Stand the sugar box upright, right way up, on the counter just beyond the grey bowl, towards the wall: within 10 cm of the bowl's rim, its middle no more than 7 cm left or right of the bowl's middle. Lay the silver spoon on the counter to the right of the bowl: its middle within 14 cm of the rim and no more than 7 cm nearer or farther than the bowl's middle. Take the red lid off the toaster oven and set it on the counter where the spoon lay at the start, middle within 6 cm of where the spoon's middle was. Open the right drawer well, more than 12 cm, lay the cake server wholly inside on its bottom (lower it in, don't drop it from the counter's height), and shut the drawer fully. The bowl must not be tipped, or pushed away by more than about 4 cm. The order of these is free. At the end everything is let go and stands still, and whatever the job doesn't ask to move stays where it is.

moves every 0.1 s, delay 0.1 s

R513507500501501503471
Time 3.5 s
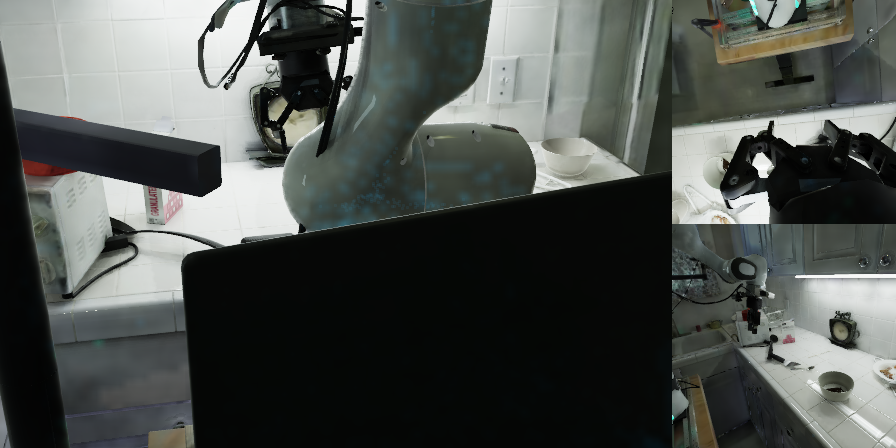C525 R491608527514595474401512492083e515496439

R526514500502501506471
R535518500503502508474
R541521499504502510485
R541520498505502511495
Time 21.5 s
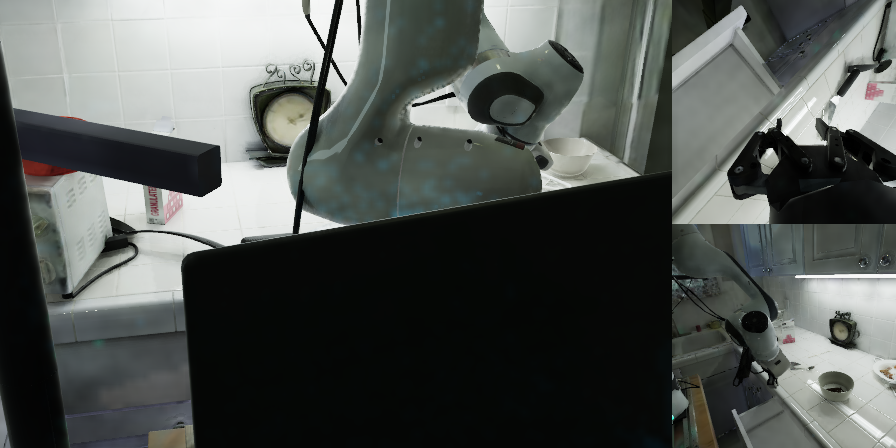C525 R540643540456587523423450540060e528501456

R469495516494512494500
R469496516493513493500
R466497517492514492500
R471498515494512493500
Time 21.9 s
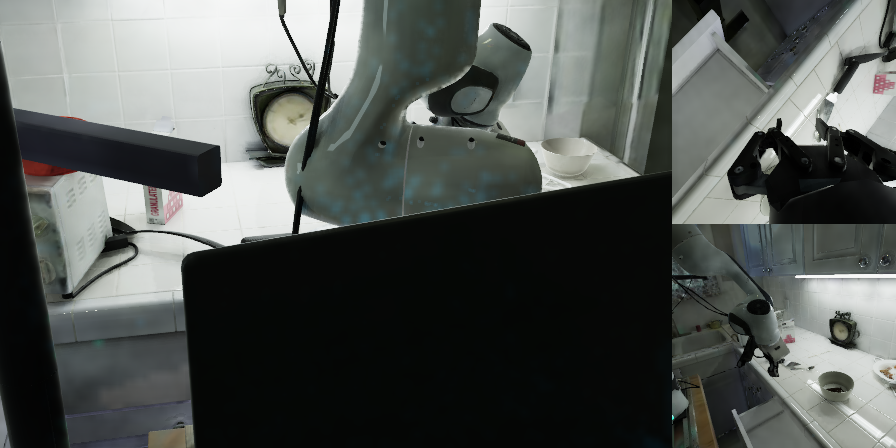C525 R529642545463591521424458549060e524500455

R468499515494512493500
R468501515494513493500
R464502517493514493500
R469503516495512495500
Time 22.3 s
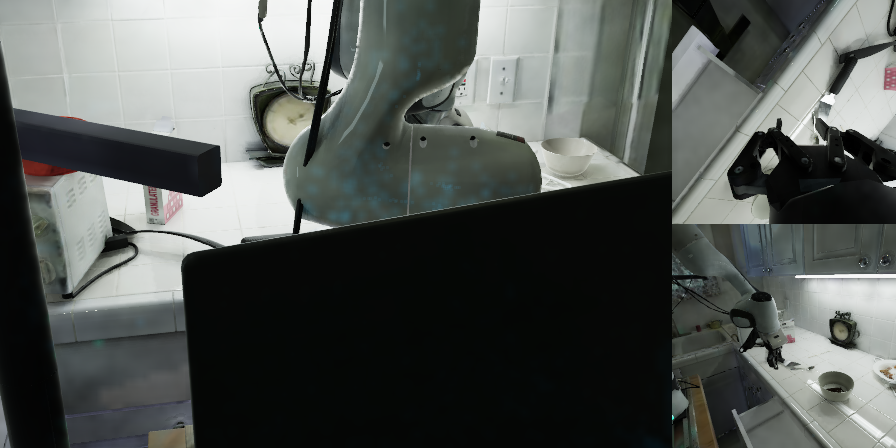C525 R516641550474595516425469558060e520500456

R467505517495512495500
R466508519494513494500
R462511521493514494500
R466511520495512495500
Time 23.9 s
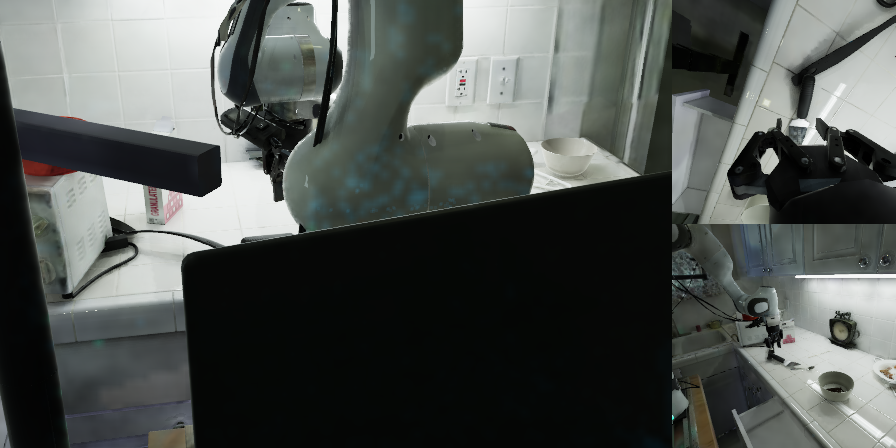C525 R478644560497600504440495580060e508506469

R492508508496506498500
R492508507496506497500
R493507506496506497500
R496507506497505498500
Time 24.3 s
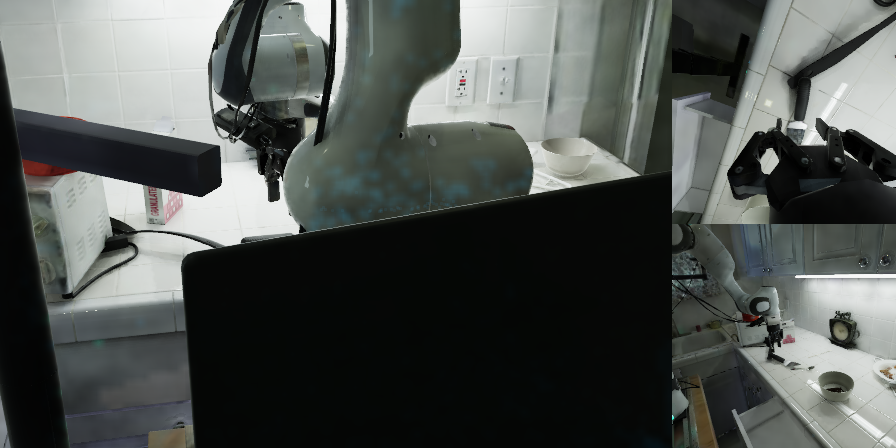C525 R476644561498600503441497581060e507507471

R498507505497505499500
R501507504497505499500
R501507504497504499500
R501506503497504499500
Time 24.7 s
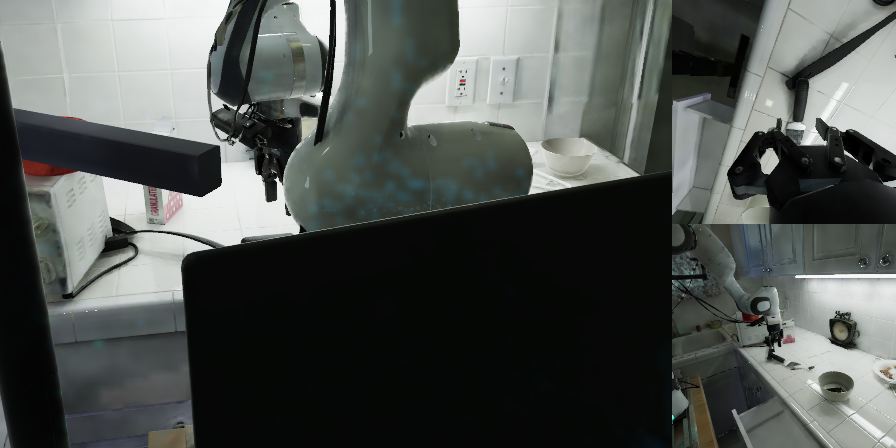C525 R475644561499600502442498581060e506508472

R499505503498503499500
R499504502
R498502501
hold
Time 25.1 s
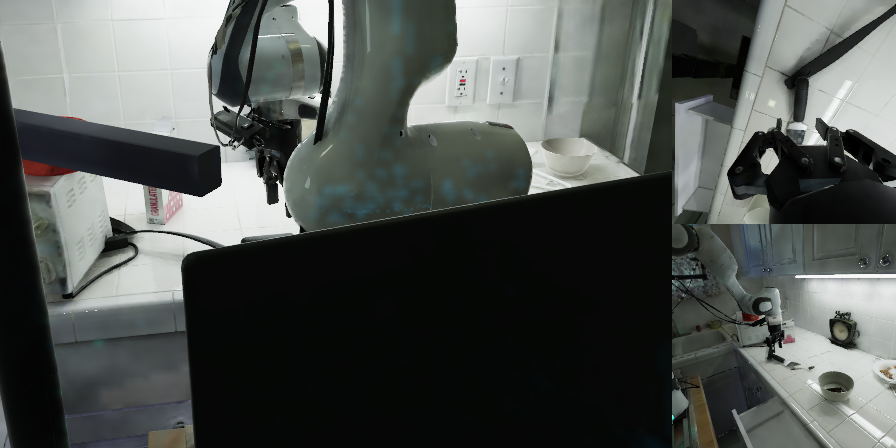C525 R475646562500600500444500583060e505509473

hold
hold
hold
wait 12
R501501498
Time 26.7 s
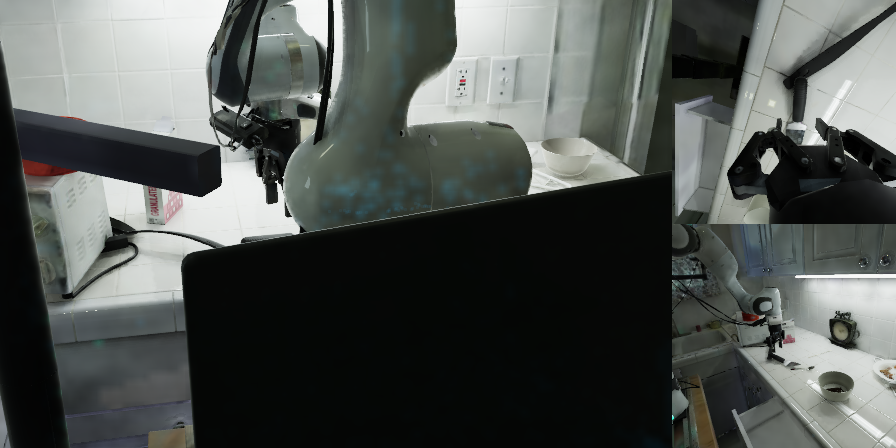C525 R475646562501600500445500583060e505509473

R501501498
hold
hold
hold
hold
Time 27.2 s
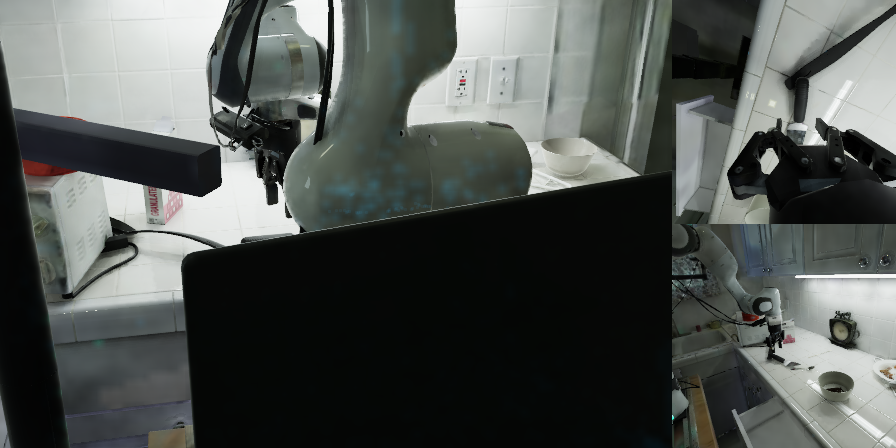C525 R475646562501600499445501583060e505509474

hold
R499514507
R499525511
R499533515
R498537517
R497537517
R497533517
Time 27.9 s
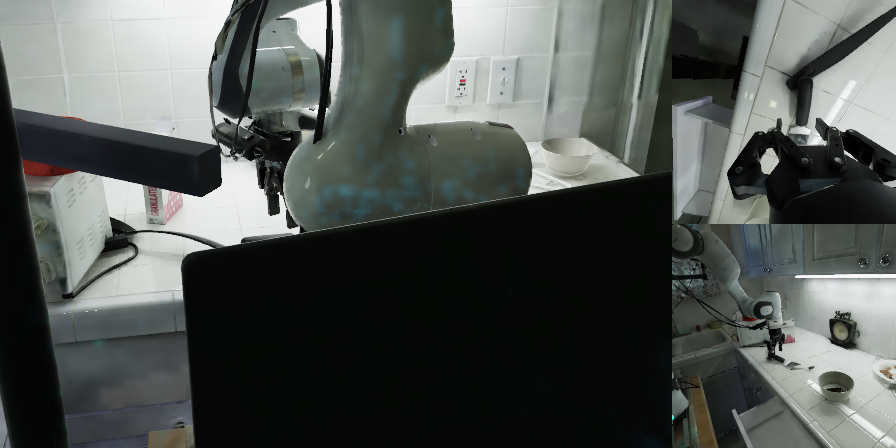C525 R475652562501600498445502583060e504511477

R497528516
R497523515
R497519515
R497518514
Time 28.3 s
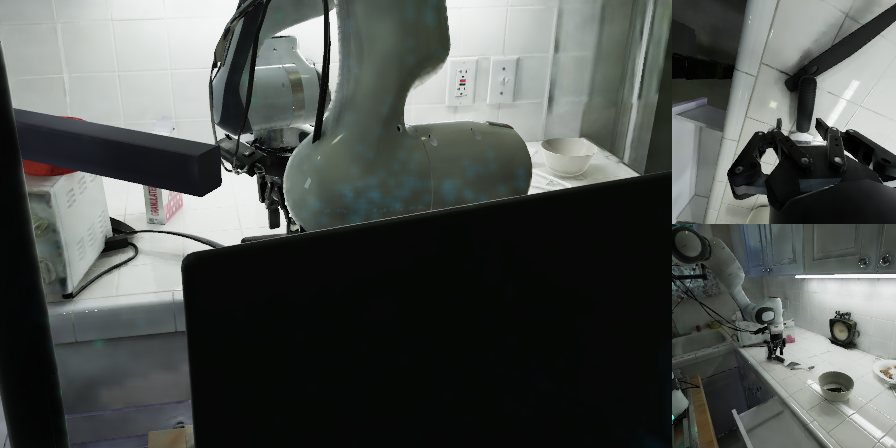C525 R475658562501600498445502583060e503514481

R497517514
R497518514
R497517513
R497514513
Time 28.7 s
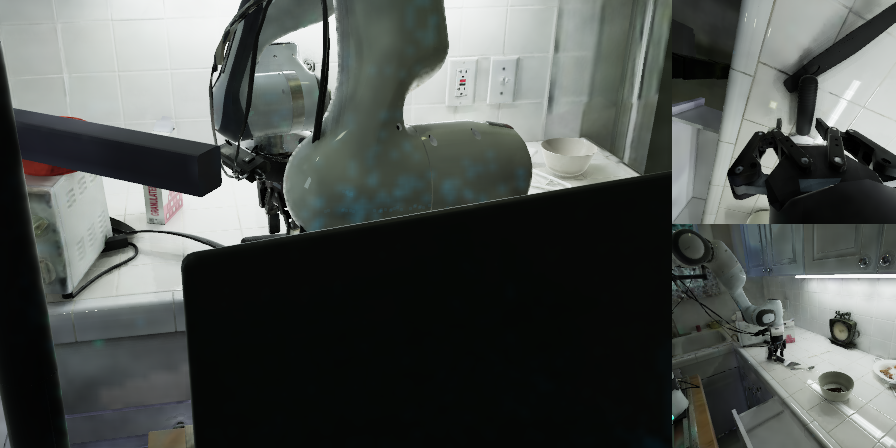C525 R475661563501600498445502583060e502516482

R498511513
R498509513
R498508512
R497508512
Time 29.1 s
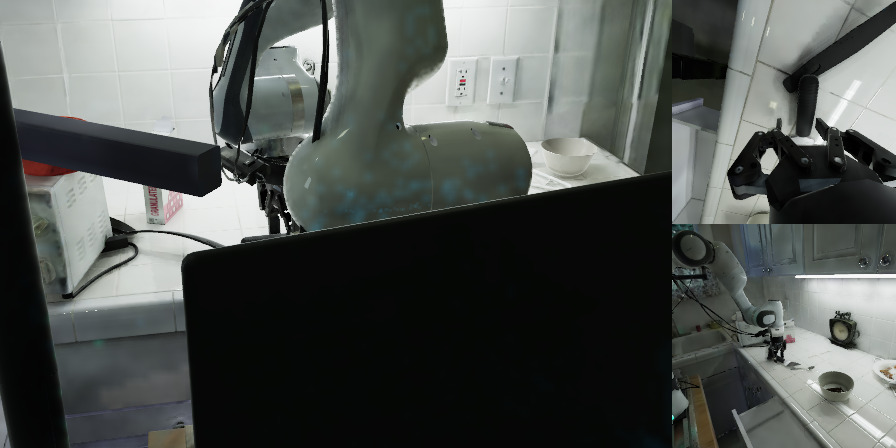C525 R475662563501600498445502583060e502517483

R498508510
R499507507
R500504504
hold
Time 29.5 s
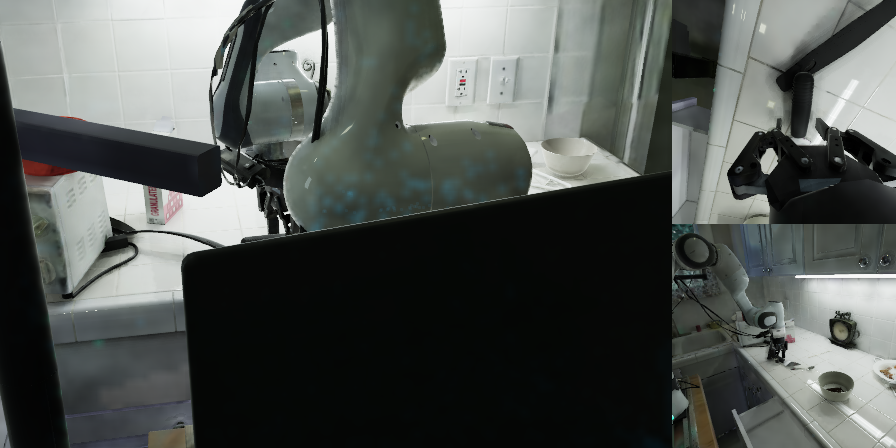C525 R474664566500600499445501583060e502519485

hold
R500498499
R500498498
R500498498
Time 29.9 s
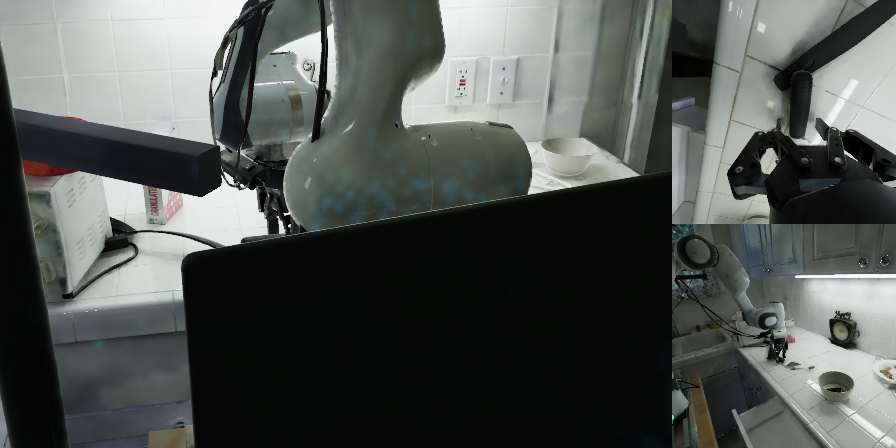C525 R474665566500600500444500583060e501519486

R500498498
R500498498
R500498498
R500498498
R500498498
R500498498
R500498498
R500498498
R501499498
R501499497
R501500497
R501500497
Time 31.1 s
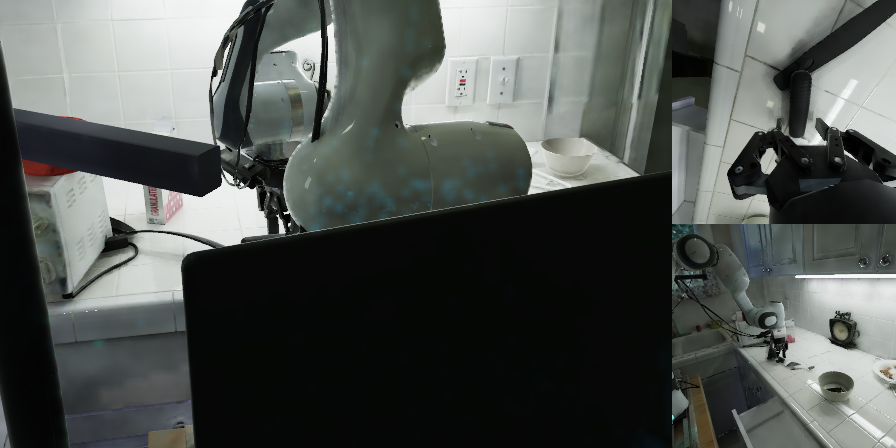C525 R474664566500600500444500583060e501519486

hold
hold
hold
hold
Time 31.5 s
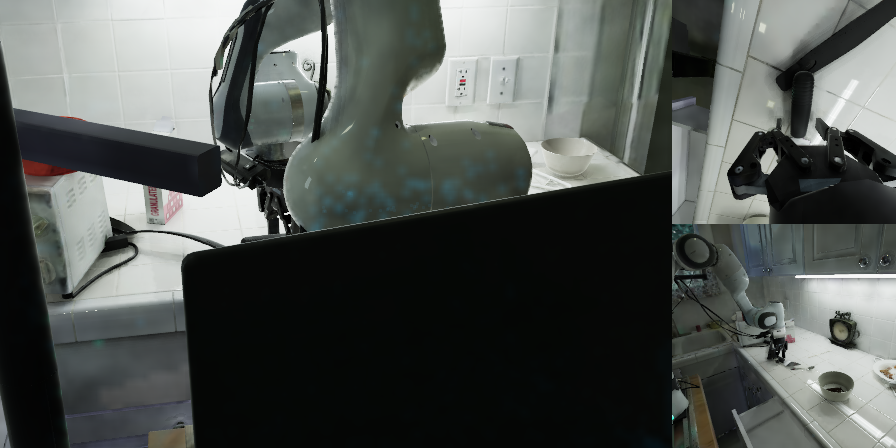C525 R475664566500600500444501583060e502519485

hold
R500500501500500500460
R500500501500500500460
R500500501500500500460
R500500501500500500460
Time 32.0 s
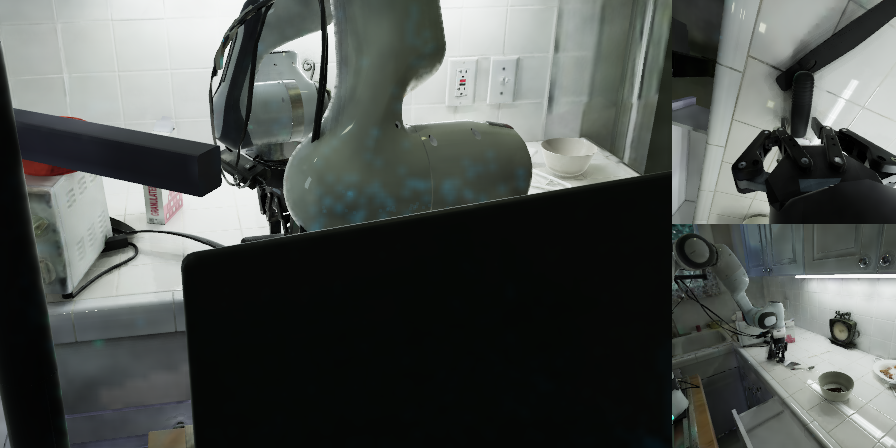C525 R475664566500600500444501583041e502519485

R499500501500500500464
R500500500500500500472
R500500500500500500472
R500479500500501500472
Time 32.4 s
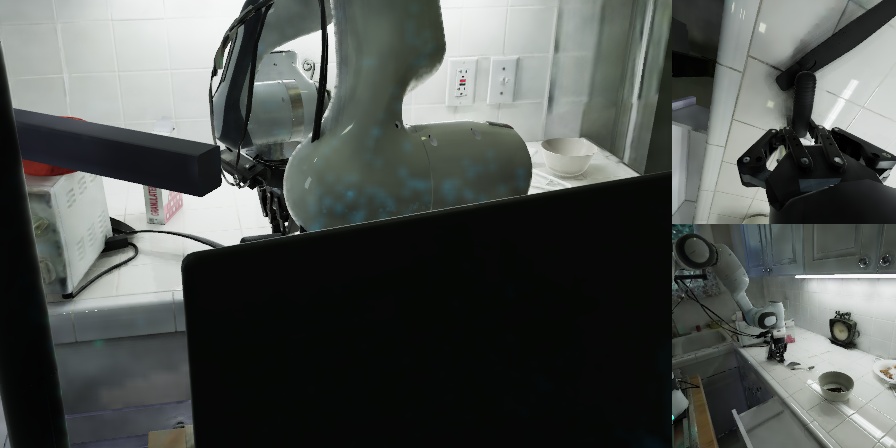C525 R474664566500600500444500583028e502518485

R500457500500502500490
R510440495500505500490
R520430489499507500490
R533445481499508500490
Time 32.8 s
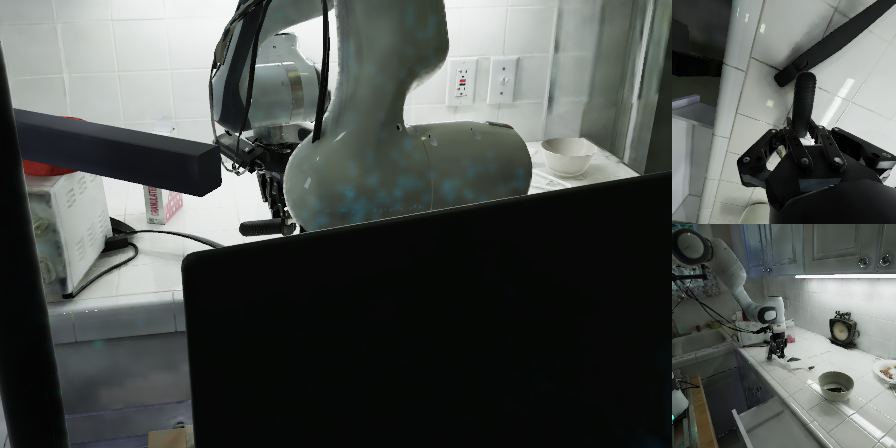C525 R474657567500600500444500583028e503516482

R543464475499508501490
R547482472499507501490
R536493476498505501490
R534497478499504502490
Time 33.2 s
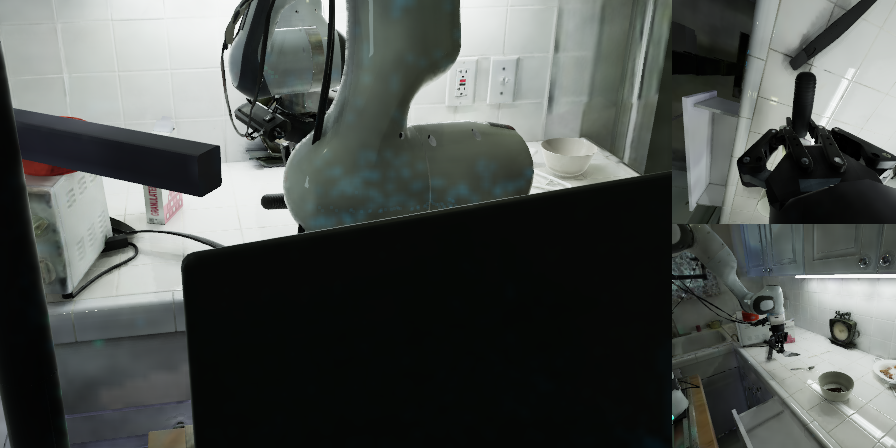C525 R487643562502600500451501587028e509507470

R534497480500504502490
R538497480500504502490
R531496485501504502490
R532496486502504503490
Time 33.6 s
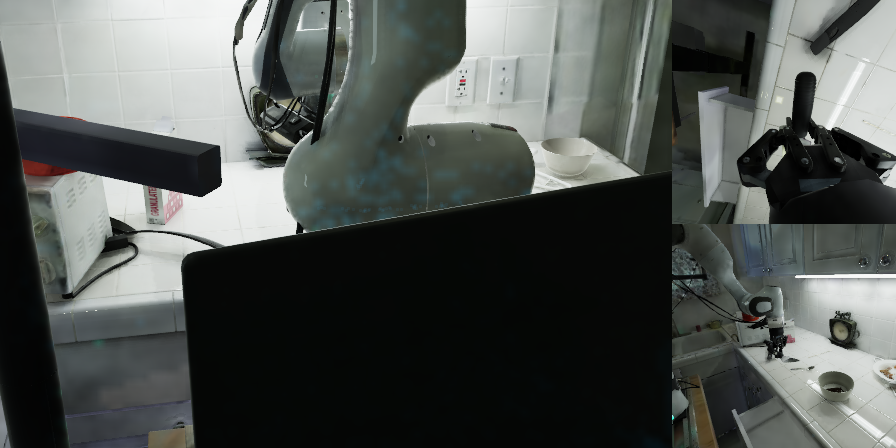C525 R499643556503600498454503589028e512504466

R533497486502504503490
R538497484502504503490
R531497488502503503490
R533498488503503503490
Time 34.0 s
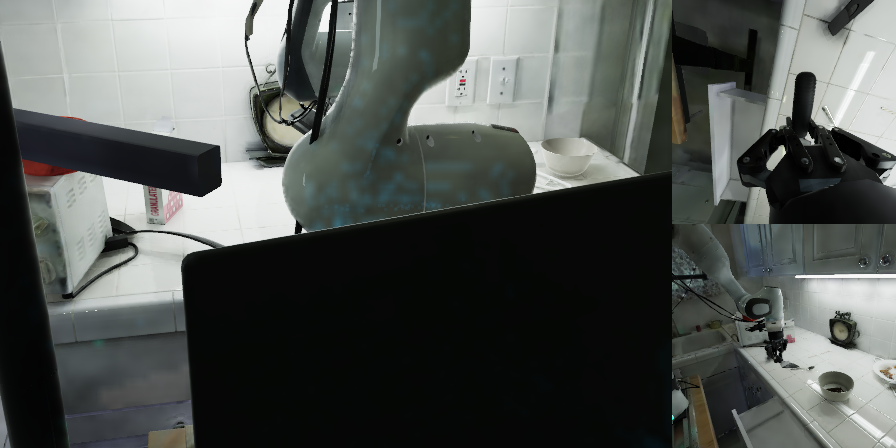C525 R508643552502600497457503590028e515503463

R534498487503504502490
R539500486503504502490
R531499489502503502490
R533499489502503502490
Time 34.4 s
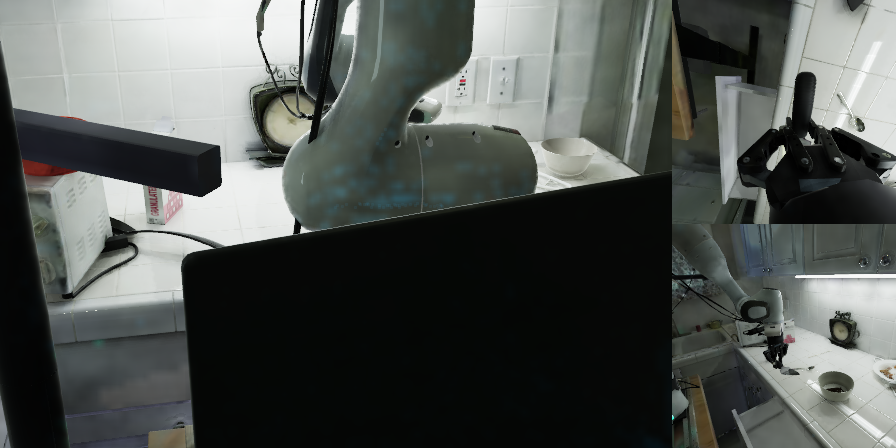C525 R521643547502600498461503592028e518501460

R535500489503504502490
R540501488503504502490
R533501490503503502490
R534501490503503502490
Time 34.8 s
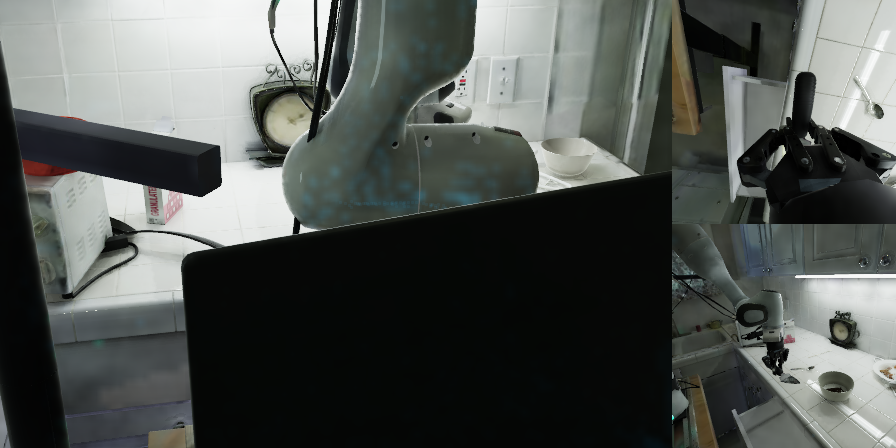C525 R530644544502600497463503593028e520501458

R536502491503504502490
R540502489503504502490
R533502492503503502490
R535502492503503502490
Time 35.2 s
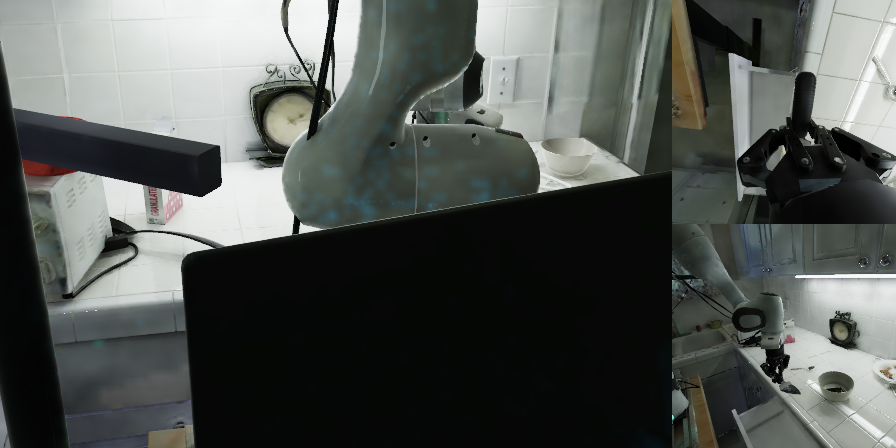C525 R542645540501600497466503594028e523500457

R536503492503504501490
R541504491503504501490
R534504493503504501490
R537506493502504501490
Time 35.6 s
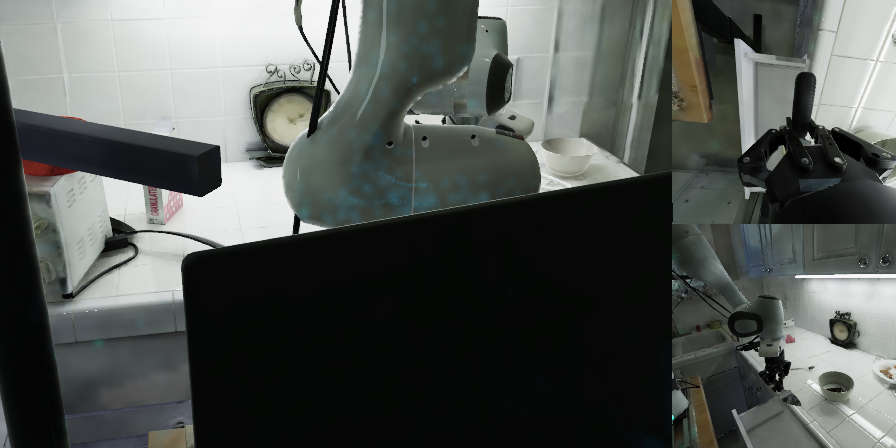C525 R554646535501600498470502595028e525500457

R539507493502504501490
R544509492502504501490
R538508495502503500490
R540511496502503500490
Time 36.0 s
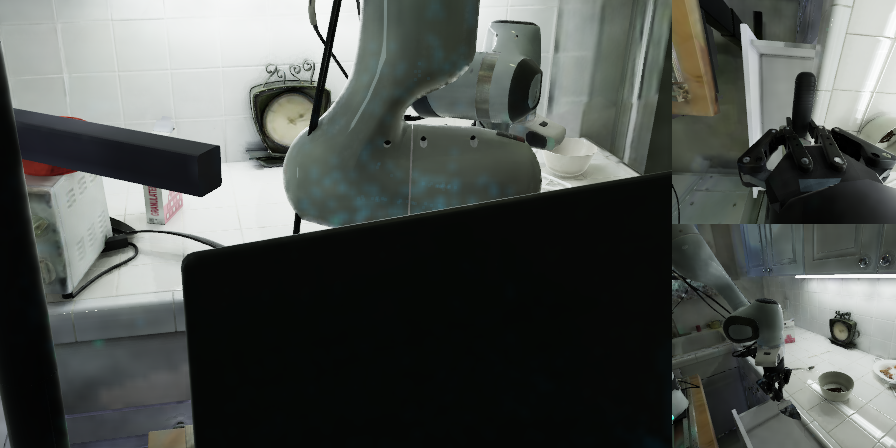C525 R564647531500600498473502596028e528501457

R542514497502504500490
R547517497502505500490
R541515499502504499490
R538523501501503499490
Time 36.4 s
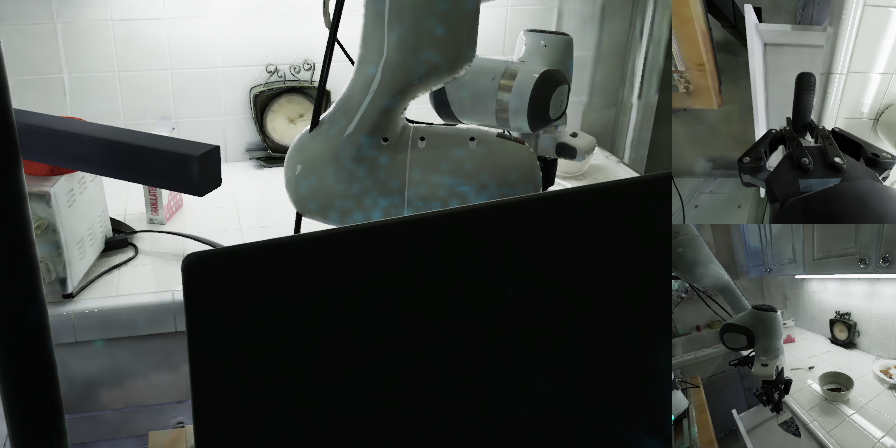C525 R575650527499600499477501597028e530502459

R534532502
R534540502501502499490
R529535503
R523540505
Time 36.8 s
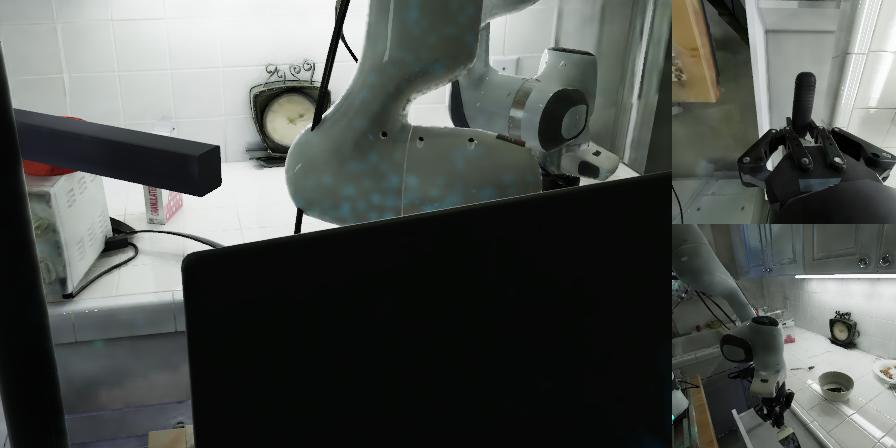C525 R582656525499600499479501598028e534505465

R517544508
R514550509
R512543509
R512545508
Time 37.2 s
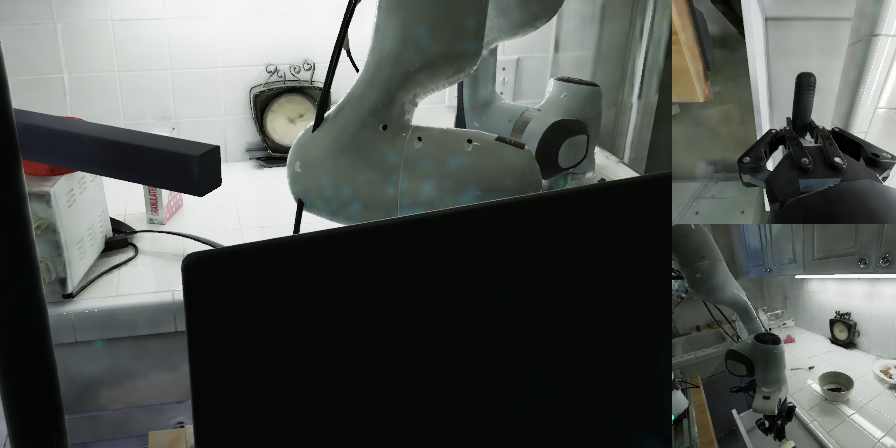C525 R585667524499600498479501598028e538511474

R512547509
R511551509
R511544508
R511546507
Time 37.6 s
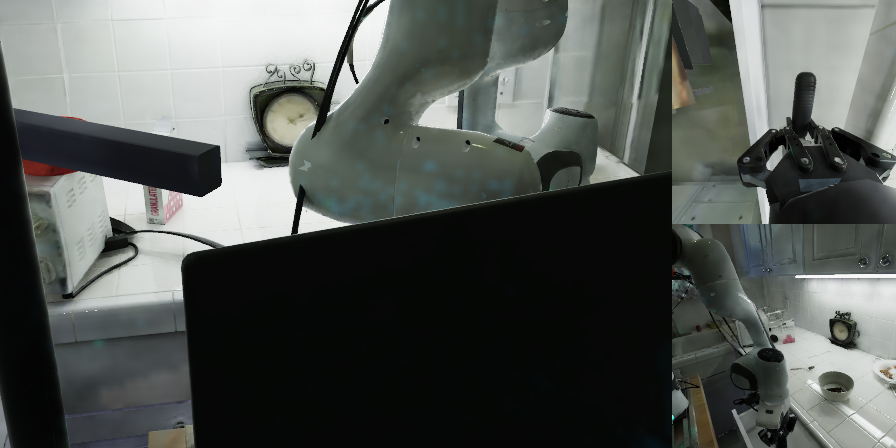C525 R585679524499600498479502598028e543519482

R511549508
R511551508
R510545507
R510542507
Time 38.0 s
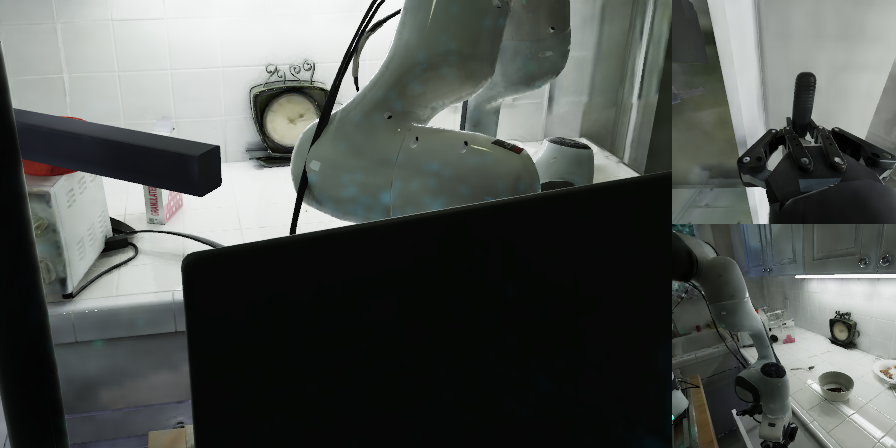C525 R585689525499600498479502598028e547526487

R510537507
R510533507
R510529506
R509526506
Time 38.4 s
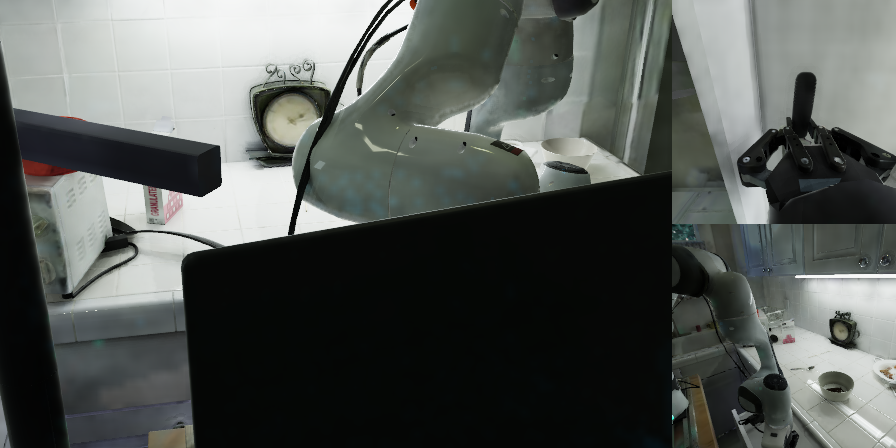C525 R585700525499600498479502598028e552535492

R509522505
R508520505
R508518505
R508518504
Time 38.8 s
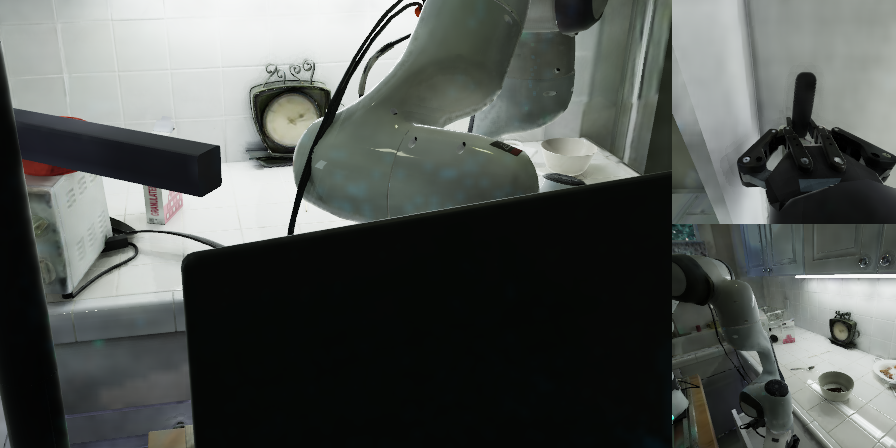C525 R586705525499600498479502598028e554539493

R508517504
R508515503
R508512503
R508510503
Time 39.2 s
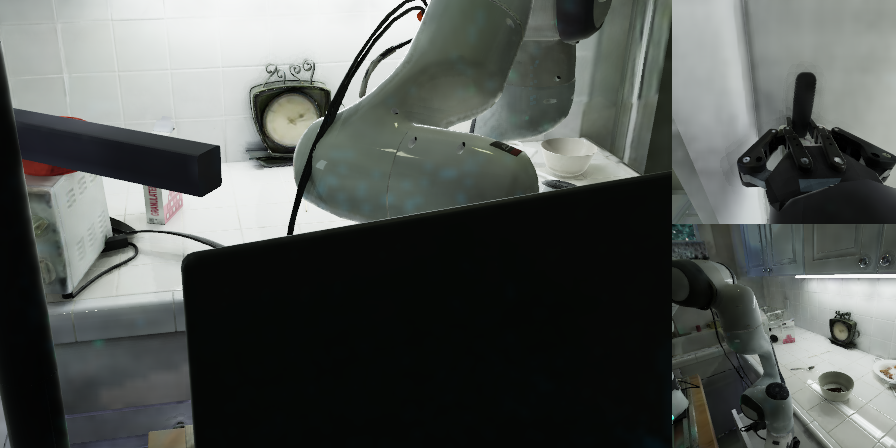C525 R586707525499600498479502598028e555542494

R508508503
R507507503
R506507502
R504505502
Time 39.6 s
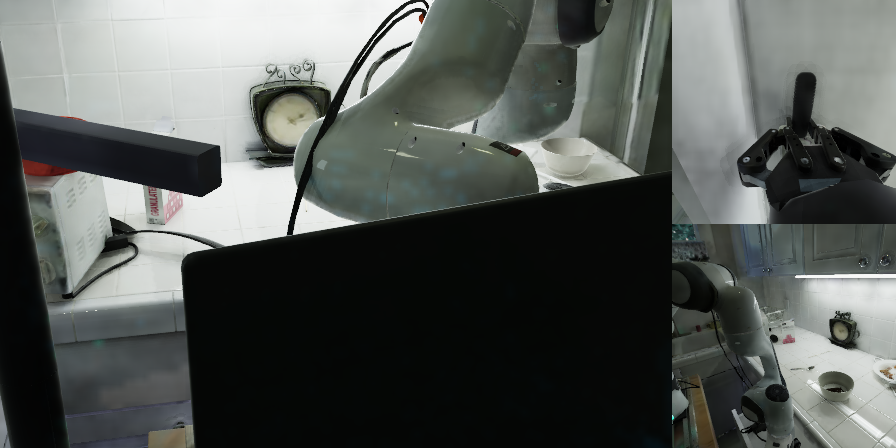C525 R587708526500600499480501598028e555543495

R502503501
hold
hold
hold
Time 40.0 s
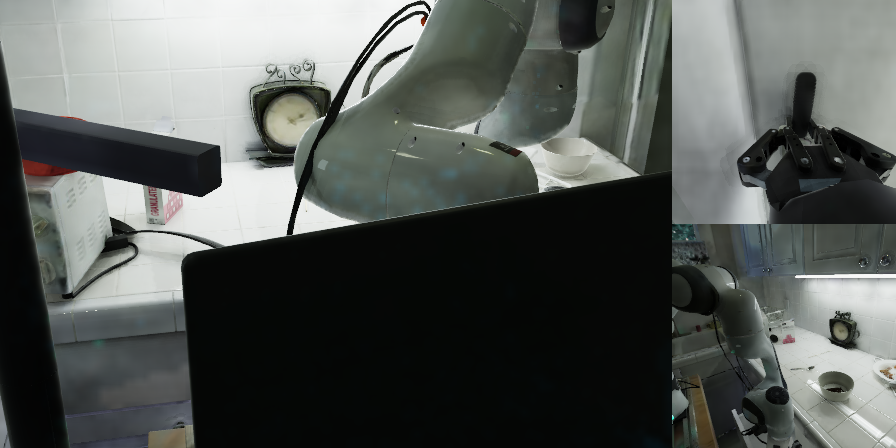C525 R588710526500600500480500598028e556544495

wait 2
R500499500500500500517
R500499500500500500517
R500499499500500500517
R500499499500500500510
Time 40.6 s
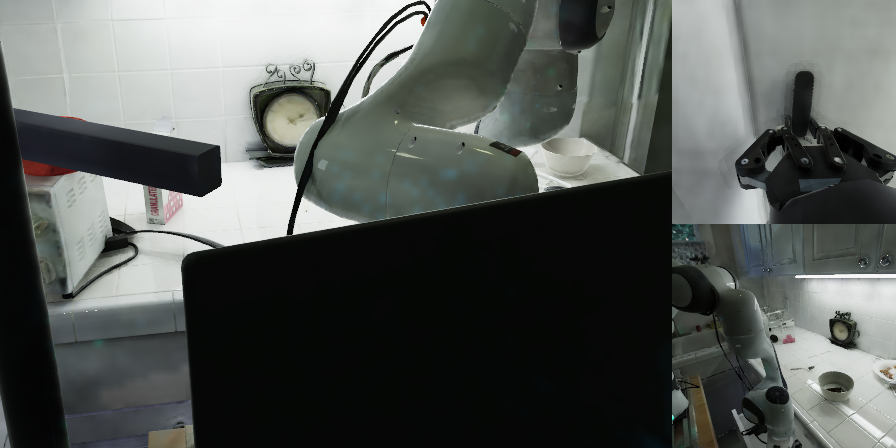C525 R588710526500600500480500598035e556544495

R500479499
R500458499
R502446498501491499500
R501439494501483499500
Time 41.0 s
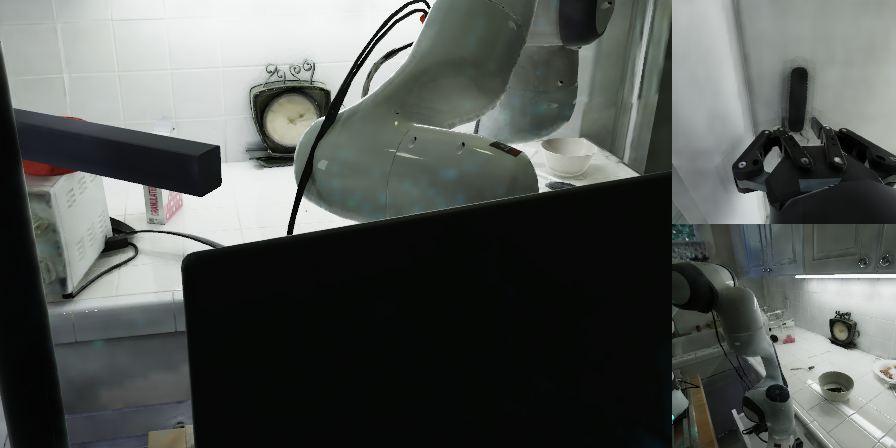C525 R589706528501600501479499598045e555542494

R499439490500477499500
R497441487500474499500
R498446484500473500500
R499449482500473500500
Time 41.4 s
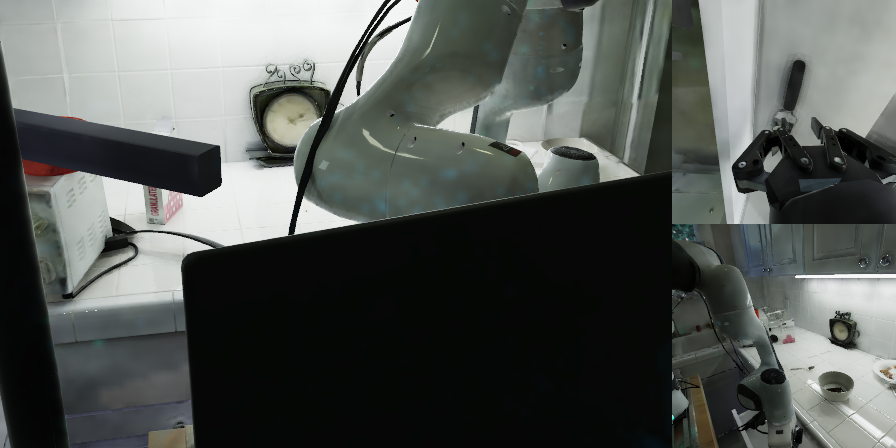C525 R592691530505600506459497591045e553530487

R501454480500473500500
R502458478500473499500
R503464475500472499500
R504468472501472499500
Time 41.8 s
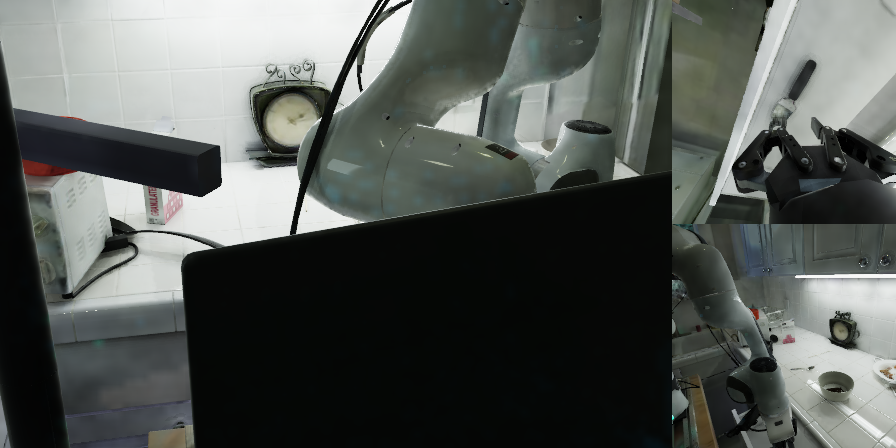C525 R595680527506599509439496579045e553521479

R506473467501472499500
R509477464501472499500
R513483460501472498500
R514487458502472497500
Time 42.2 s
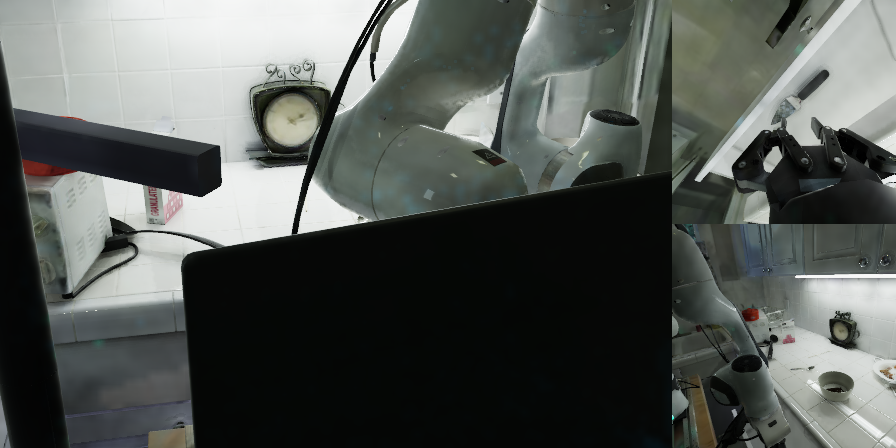C525 R599673521505599513419496559045e556516468

R515492457502472497500
R515495457502472497500
R514500461502472496500
R512504465503472496500
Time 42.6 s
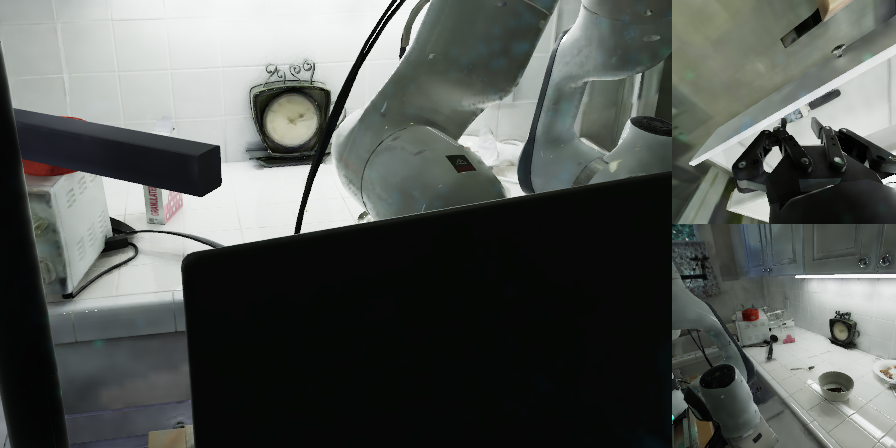C525 R607671508503598517405497531045e564514453

R508518472504473497500
R506531477506474498500
R502530486505481499500
R500538495506484500500
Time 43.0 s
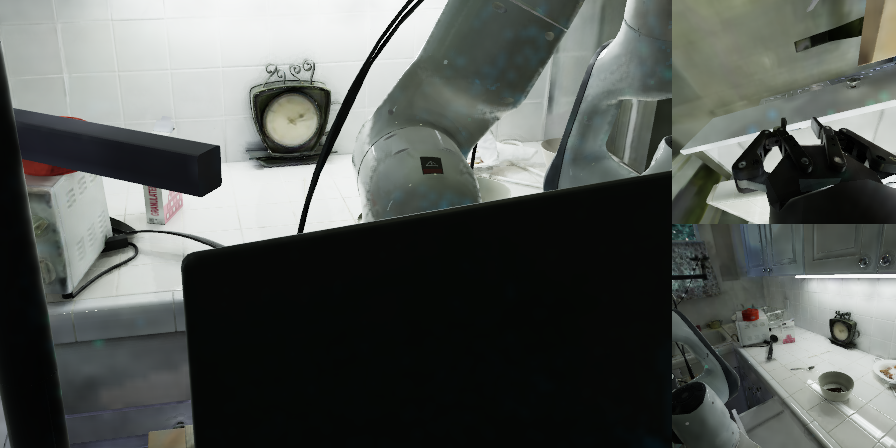C525 R612674497501598521400500505045e571517443

R499543503506485501500
R499549507507484501500
R500540507505488501500
R500539510506489501500
